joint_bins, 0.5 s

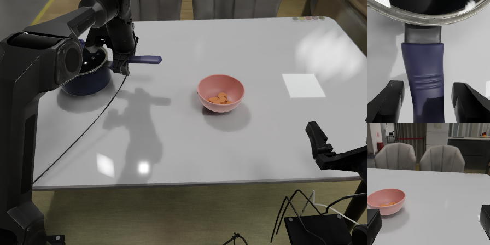R joints 7 -1 2 0 1 3, 176 -257 186, 99 16 -6, 16 -99 4, 93. L joints -15 138 -123 9 66 -103, 520 187 83, 30 5 -95, 94 -16 29, 43. Camera -148 16 548, 68 2 -73, 0 -100 -2

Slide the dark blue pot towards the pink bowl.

128 128 128 128 128 128 255 128 128 129 128 128 128 42
